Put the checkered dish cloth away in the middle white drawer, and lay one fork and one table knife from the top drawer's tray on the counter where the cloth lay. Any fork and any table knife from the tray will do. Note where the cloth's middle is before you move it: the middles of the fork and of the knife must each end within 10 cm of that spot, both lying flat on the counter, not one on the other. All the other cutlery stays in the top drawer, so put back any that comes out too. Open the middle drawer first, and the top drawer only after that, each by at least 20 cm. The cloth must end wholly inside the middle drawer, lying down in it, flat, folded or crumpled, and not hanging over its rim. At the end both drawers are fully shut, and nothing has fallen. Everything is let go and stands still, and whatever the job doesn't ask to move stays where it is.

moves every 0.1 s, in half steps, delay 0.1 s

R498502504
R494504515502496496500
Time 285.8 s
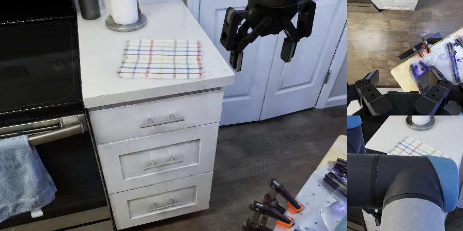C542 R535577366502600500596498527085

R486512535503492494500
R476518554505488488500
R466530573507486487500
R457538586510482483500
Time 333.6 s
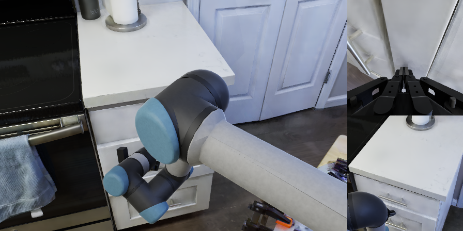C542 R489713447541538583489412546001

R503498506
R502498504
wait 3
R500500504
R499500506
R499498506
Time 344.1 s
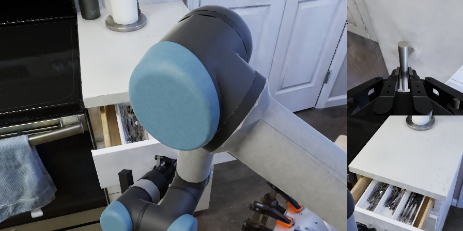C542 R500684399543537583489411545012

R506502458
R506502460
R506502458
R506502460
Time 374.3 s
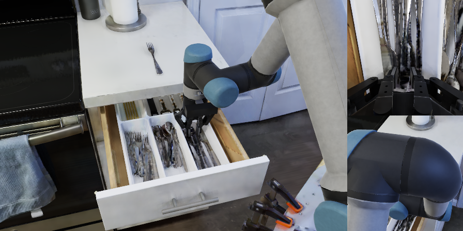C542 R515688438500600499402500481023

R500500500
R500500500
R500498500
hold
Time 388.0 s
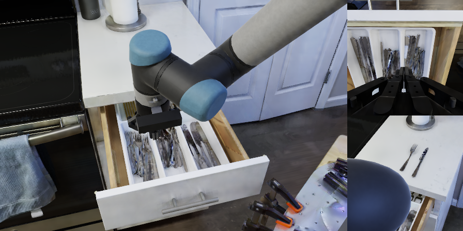C542 R488648391498597523403504477001

R579518362509500507499
R577514379507500507499
R571510399505500507499
R561508420506500505499
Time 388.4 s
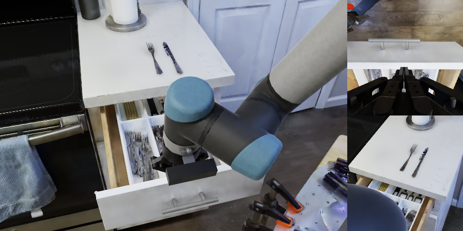C542 R502651366495596527403501477001

R546504443
R530502467
R513500487
R504500498
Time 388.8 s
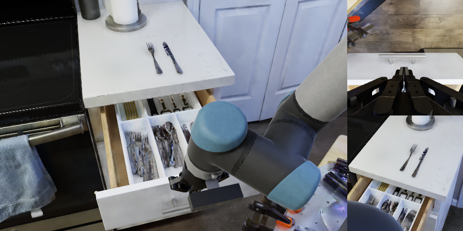C542 R510652356493595530403500477001

hold
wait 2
R498508502
R493532505
R489566511
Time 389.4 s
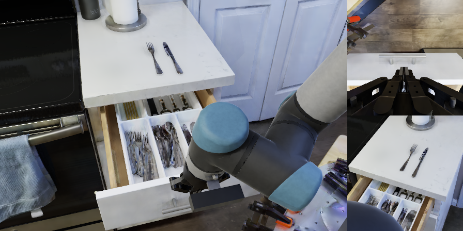C542 R510653356493595530403500477001

R487596513
R491614513
R499622508
R508616505
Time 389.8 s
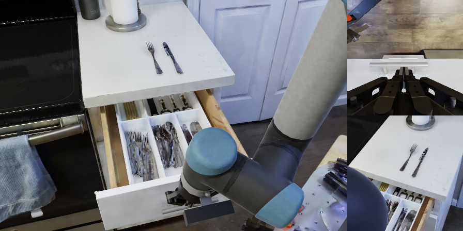C542 R508669358493595530403500476001

R514596501
R512564501
R508530501
R502510502
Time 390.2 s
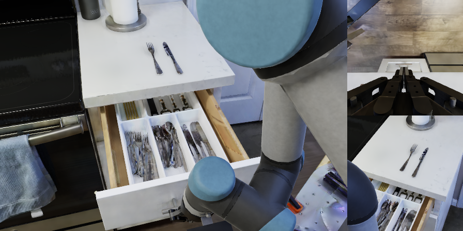C542 R509685358493595530403500476001

R502502504
R502502504
R502502502
R502502502
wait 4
R499502512
R495502524502500500499
R492502533
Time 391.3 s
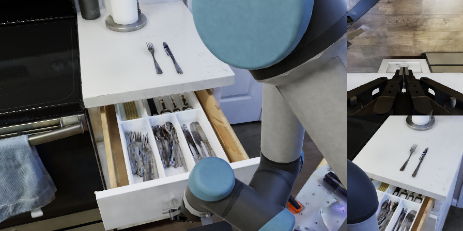C542 R509685359493595530403500477001

R492500533504500502499
R492500533
R492500533
R490498535
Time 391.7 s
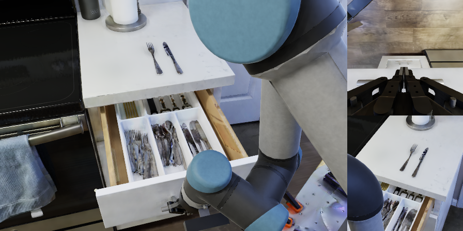C542 R508686366492595531403500477001

R490498535504500500499
R493498523
R493498523
R493498527
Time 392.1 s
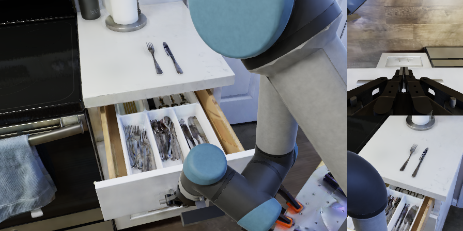C542 R507686370492594532403500477001

R492498535
R492498535504500500499
R490498535
R490498535
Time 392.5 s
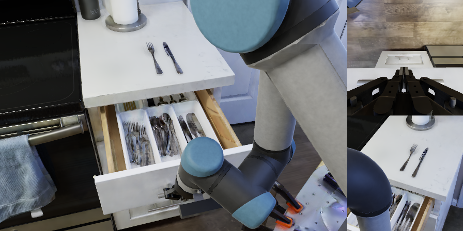C542 R506686375492594533403500477001

R490498537504500502499
R492498535
R493498525
R493496523
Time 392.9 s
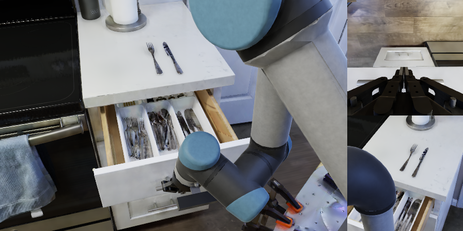C542 R504686381491593535403500477001

R493498525
R492498535504500500499
R490496537
R490496535
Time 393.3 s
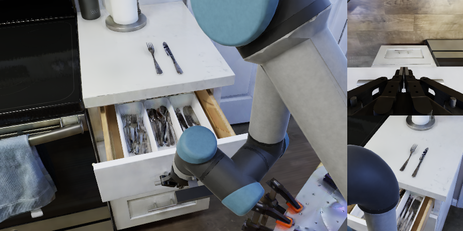C542 R503686385491593536403500476001

R490498535502500500499
R492498535504500502499
R492498535
R495498524
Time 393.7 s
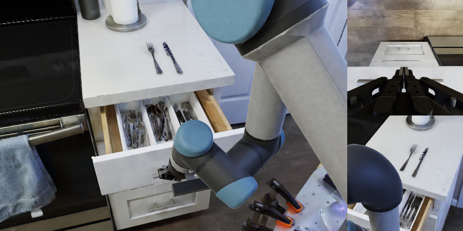C542 R502686391491592537403500476001

R493498525
R493498527504500500499
R490498535
R492498533
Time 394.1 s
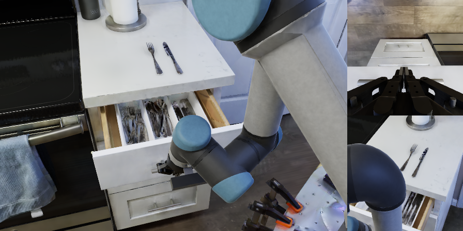C542 R500686397490592539403500476001

R492498535
R492498535504500500499
R490500535
R492500533
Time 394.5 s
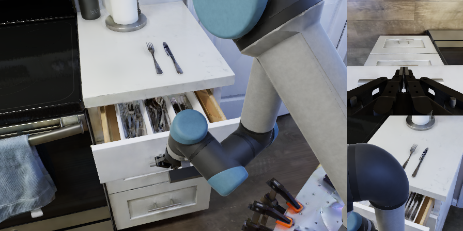C542 R499685402490591540403500476001

R495500524
R495498524502500500499
R493500525
R492500533504500500499
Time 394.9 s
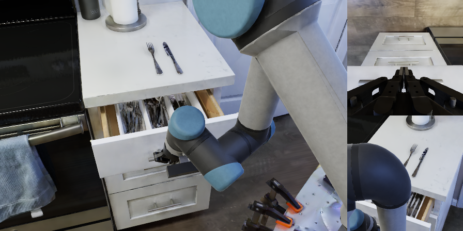C542 R498685406490591541403500476001

R492500533
R492500533
R492500533502500502499
R492500533
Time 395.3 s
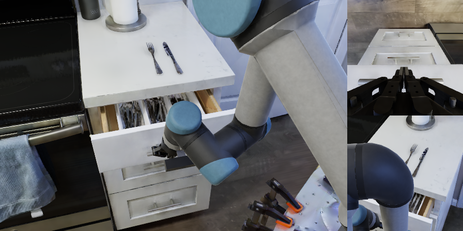C542 R497685412490590542403500476001

R492500533504500500499
R495498524
R495500524
R495500526
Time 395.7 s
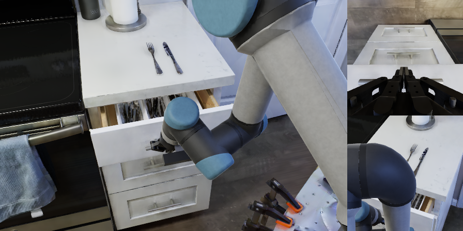C542 R495685417490589543403500477001

R492500533502500502499
R492500533
R492500533504500502499
R492498533
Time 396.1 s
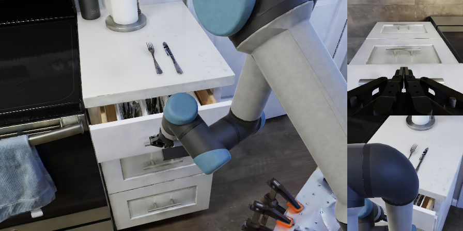C542 R494686422489589544403499477001

R492500533
R492500533502500500499
R493500523
R496500520
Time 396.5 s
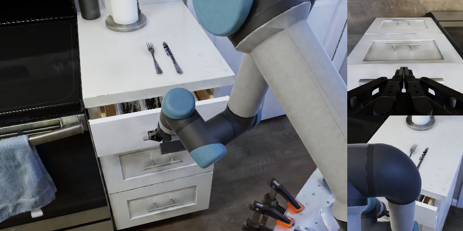C542 R493685428488588545403499477001

R496500520502500500499
R495500524
R496500522
R496500520
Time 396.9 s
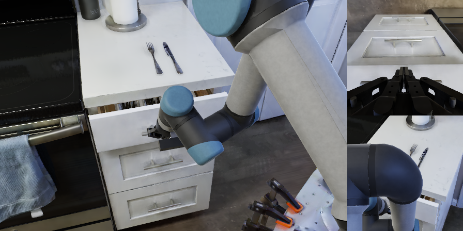C542 R492685432488588546403499477001

R496500518502500500499
R496500516
R496500516
R499500514
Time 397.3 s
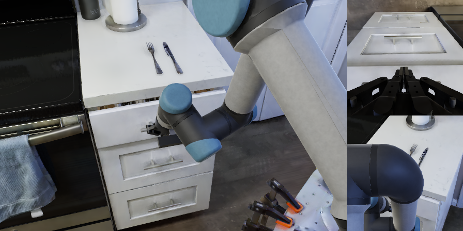C542 R491685435488587547403499477001

R499502512
R499502510
R497502510
R499500510502500500499
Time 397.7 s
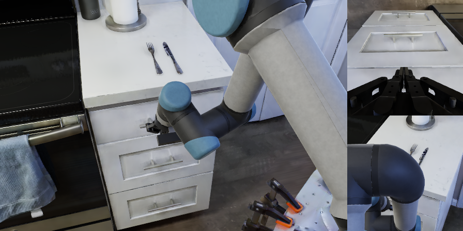C542 R491685437488587547403499477001

R499500508
R499500508
R497500506
R499500506
